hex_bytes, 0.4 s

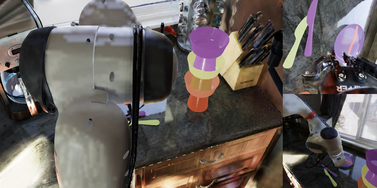R -39 786 790, -22 88 42, -39 -47 79, 28. Camera 860, 0 72 69, 100 0 0

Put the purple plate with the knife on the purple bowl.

8067E583A800800800AC8
